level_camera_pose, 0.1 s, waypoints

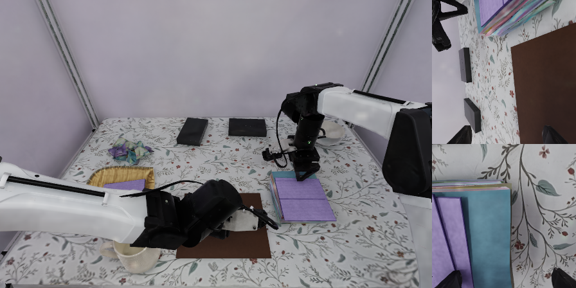R 241 502 481, 0 100 0, 1 0 100, 79. L 23 469 333, 40 58 71, -10 80 -59, 61. Camera 578, -1 64 77, 100 1 0
R560625370500600500501500600079 L506617333540558571490580441061

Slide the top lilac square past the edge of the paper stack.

R560625370501600499500501600080 L520617332546542578495589455061
